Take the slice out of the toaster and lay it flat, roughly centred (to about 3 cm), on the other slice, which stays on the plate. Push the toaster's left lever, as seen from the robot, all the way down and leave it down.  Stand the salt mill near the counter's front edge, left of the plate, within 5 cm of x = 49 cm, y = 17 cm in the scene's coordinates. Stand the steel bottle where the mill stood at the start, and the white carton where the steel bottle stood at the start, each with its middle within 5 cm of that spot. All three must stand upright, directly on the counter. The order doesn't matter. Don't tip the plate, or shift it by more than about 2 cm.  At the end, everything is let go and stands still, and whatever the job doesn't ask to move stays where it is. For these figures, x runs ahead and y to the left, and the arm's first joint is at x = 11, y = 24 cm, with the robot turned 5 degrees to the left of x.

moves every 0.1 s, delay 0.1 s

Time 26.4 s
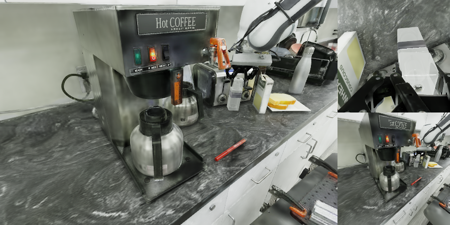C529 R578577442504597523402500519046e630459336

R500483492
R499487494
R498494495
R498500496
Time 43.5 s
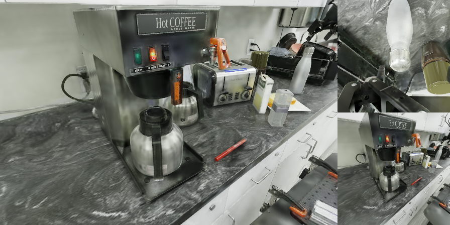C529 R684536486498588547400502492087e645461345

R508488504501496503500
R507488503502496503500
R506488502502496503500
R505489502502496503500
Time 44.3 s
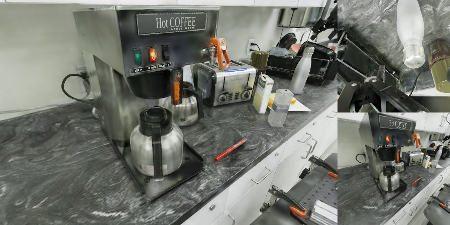C529 R691535488499588547400502493087e646462348

R496489499502496503500
R495489499502495503500
R495489498502495503500
R495489498502495503500
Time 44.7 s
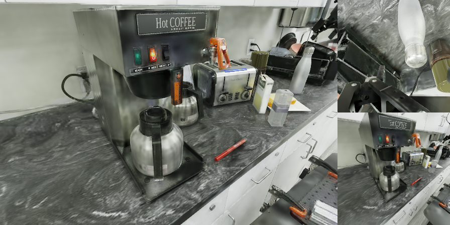C529 R691535489499588547400502493087e646463349

R496491498501496502500
R496493497501497502500
R496495497
R496497497
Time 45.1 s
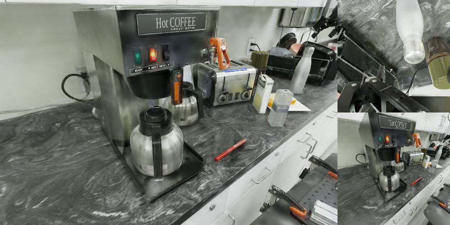C529 R691533489495588548401500490087e647463349

R497499498
R498501498
R499502498
R500502498
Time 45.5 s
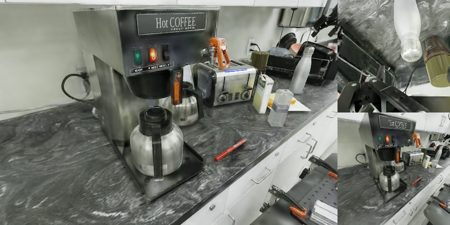C529 R690532489494587548401500489087e647462348

R501502498
R500502498
hold
hold
hold
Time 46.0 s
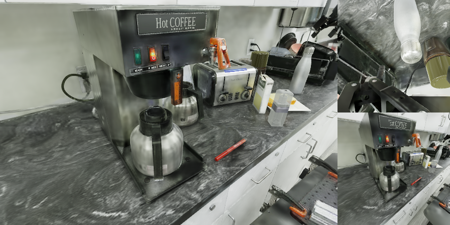C529 R690533488494588548401499489087e647462348

hold
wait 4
R499514507
R498527513
R497539519
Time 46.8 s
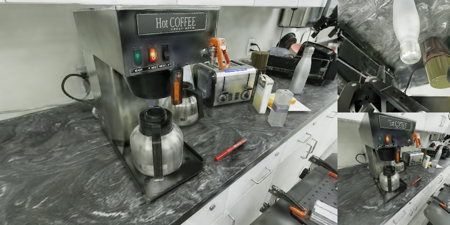C529 R689533488494587548401499489087e647462348

R498546525500500499484
R500548528500500498484
R502538525500500498487
R504527522
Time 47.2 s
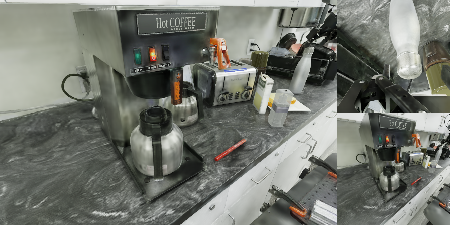C529 R687546492494588548401499489073e646465354

R505514517
R506505515
R505501513501500499460
R505500512501500499460
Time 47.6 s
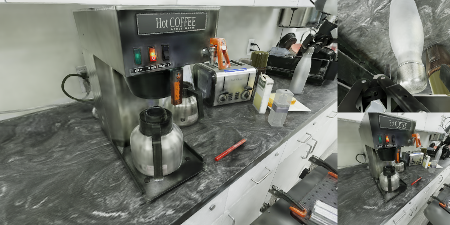C529 R687551494494588547401499490071e646467357

R505500511501500499460
R505501511501500499460
R505501511501500499460
R504502509501500499460
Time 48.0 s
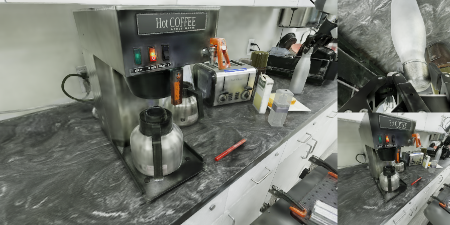C529 R687551495494588548401499490041e646467358

R504502507500500499460
R503502505500500500460
R502502502
R501502500
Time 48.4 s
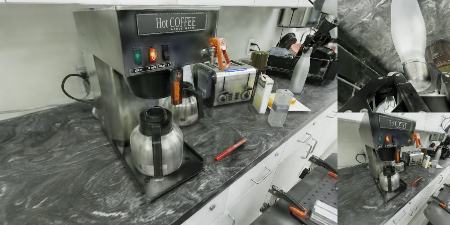C529 R688551497495587549400500490041e646468360

R500502498
R499502497
R499478497
R499453497
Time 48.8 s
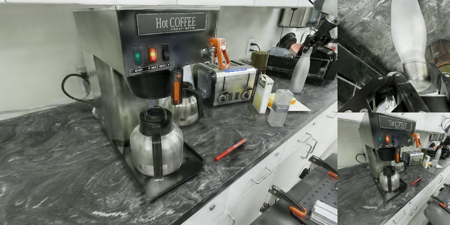C529 R688551498495587549400500490041e646468360

R499434497
R501419497
R500434494
R500455493
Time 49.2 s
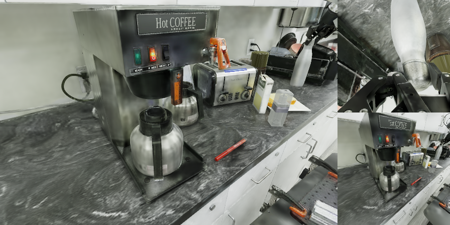C529 R688538499494587548401500487041e646467359

R500476492
R500487493499503500490
R500489493499503499490
R500489494499503499490
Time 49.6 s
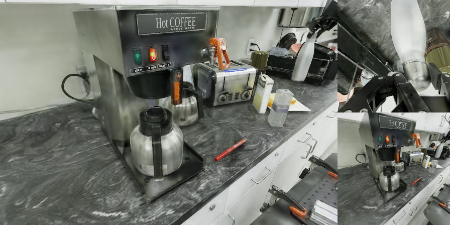C529 R688532499493587549401500487041e647466357

R499489494
R498489495
R497492496
R498496498
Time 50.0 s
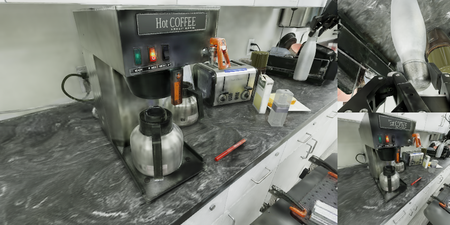C529 R688530498495587548401500489041e646466356

hold
R499503499
R500504500
R500504500
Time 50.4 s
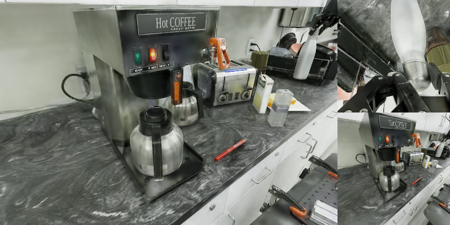C529 R688528497495587548401500489041e646465355

R501503500
hold
hold
hold
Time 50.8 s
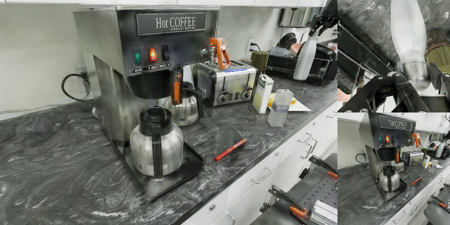C529 R688529497495588548401500489041e646465355

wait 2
R489493495
R477486488
R467480482
R461475476501500502490
R459473472502500502490
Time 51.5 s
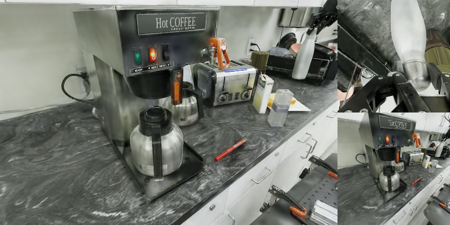C529 R682527495495588547401501489041e645464352

R461475470502501502490
R461476469
R460477469502500502490
R459477471
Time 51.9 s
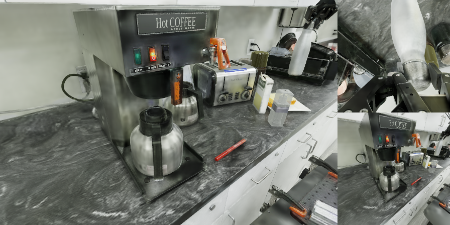C529 R672519488495588548401500489041e644460342

R459477471
R459476472
R459477472501500502490
R459477471
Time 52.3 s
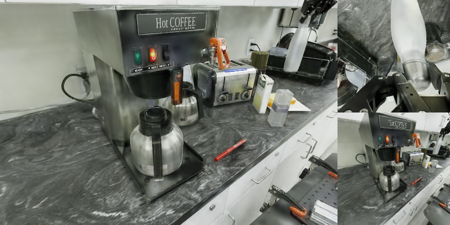C529 R660512482494587549401500488041e644458332

R459477470
R461478470
R460478470500501502490
R460479470
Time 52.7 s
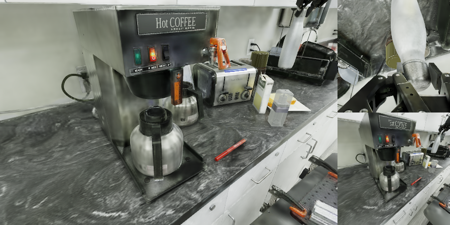C529 R648506475493586550401498488041e645457323

R460481470
R459482469
R459484469
R459485470500500500490
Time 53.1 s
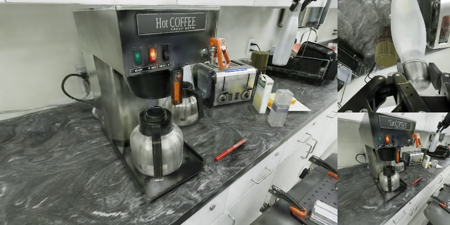C529 R636500468492586551401497488041e645457316

R459487470
R459489470
R459490470
R459492470
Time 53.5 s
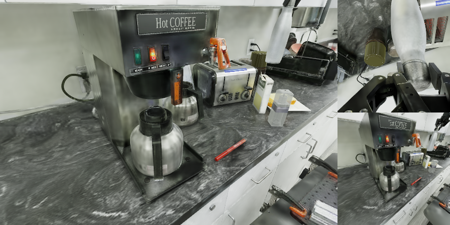C529 R624496461491586551401497488041e645457310

R459493470499500500490
R460495470
R460497471
R460499471
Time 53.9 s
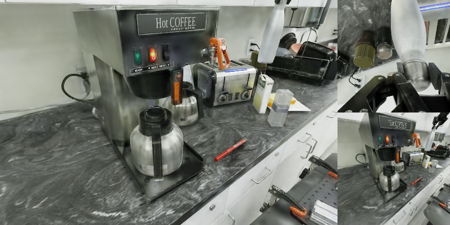C529 R611494453490586551401496487041e644458305

R460501472
R461507472
R462512473
R464516474
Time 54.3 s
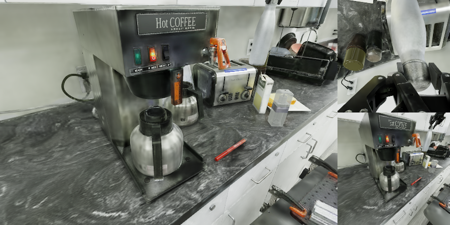C529 R598495446490586550401496486041e644458301

R468523477
R471529480e502503489
R474532484e502502491
R480538488502500500490
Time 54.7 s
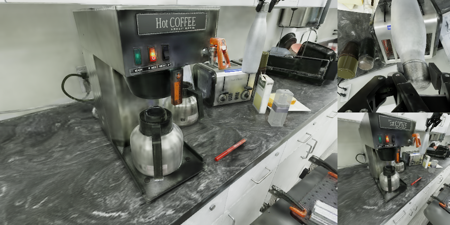C529 R588502439491587549401497487041e643459298

R484541491
R488543492
R492544494
R493545495
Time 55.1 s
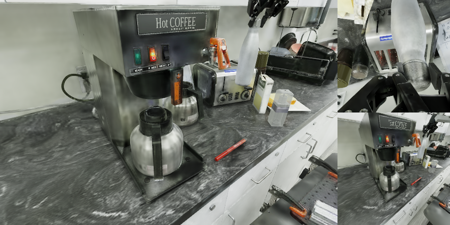C529 R582515436490587549401497486041e643459298

R494544497
R495545498
R494546500
R495544501
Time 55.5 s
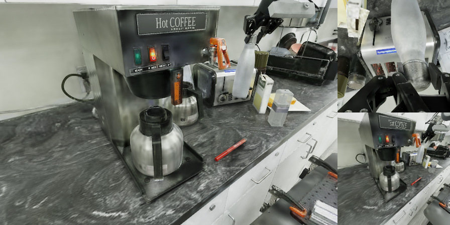C529 R581530434490586549401497486041e643459298

R496532503
R498526505
R499521506
R499519507
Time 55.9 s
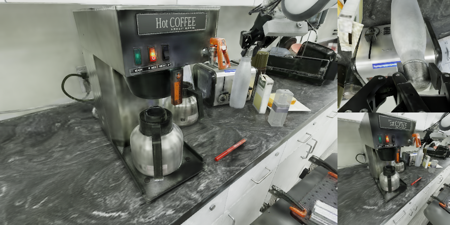C529 R579541433490586549401496485041e641458301

R500518507
R500515507
R501512508
R501510508
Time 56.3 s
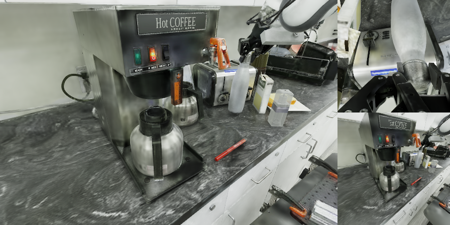C529 R579547433490586549401497485041e640458303

R501509507
R501508507
R501507506
R501505506
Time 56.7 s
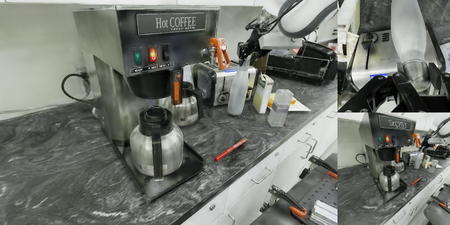C529 R579550434490586549401497485041e639458305

R501503506
R502501506
R502501506
R502501506
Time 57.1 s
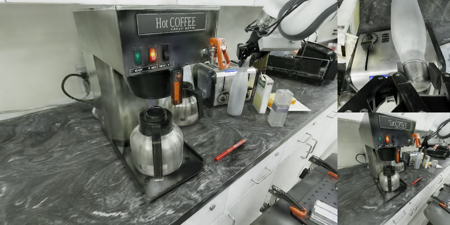C529 R578551434490586550401497485041e638457305

R502501506
R502501505
R501501504
R501501502
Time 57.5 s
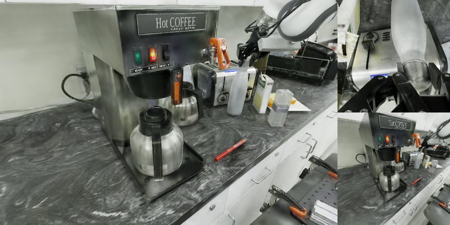C529 R579551435490586551401497486041e638457306

hold
hold
hold
R500501501499500500533
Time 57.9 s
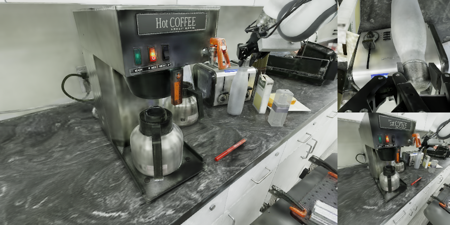C529 R579551435490585551401497487041e637457306

R500501500499500500533
R500501500499500500533
R500500500500500500526
R506480486499500500517
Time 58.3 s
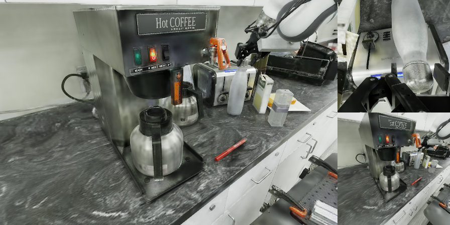C529 R579551435490586551401497487061e638457306

R511461473499501500508
R525465469498503500500
R536475466497504500500
R541491468496504500500
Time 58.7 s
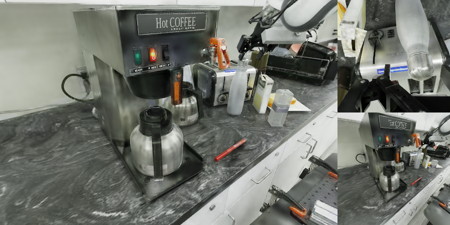C529 R583544433493586551400497491073e640458300

R544509473494504500500
R544520478493505500500
R543525483493505500500
R531519487495503500500
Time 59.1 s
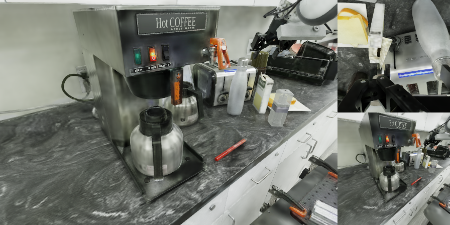C529 R595544429498588548400498498073e643461292

R527518490496502500512
R523517493496502500512
R522517494497502500511
R520516496497501500500
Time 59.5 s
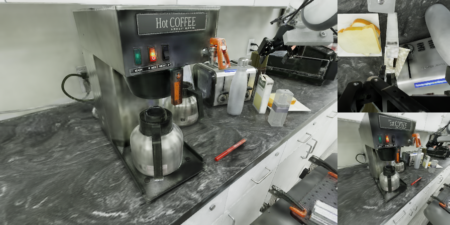C529 R603549428501590544400499504085e643461292

R517515497497500500500
R514513498
R511512498498499500500
R508510498
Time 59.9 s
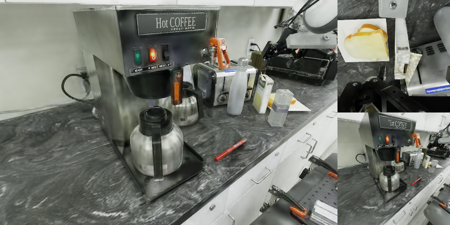C529 R608553428502591542400499507086e642460293

R507509499
R507509499500499500500
R508509500
R507509499
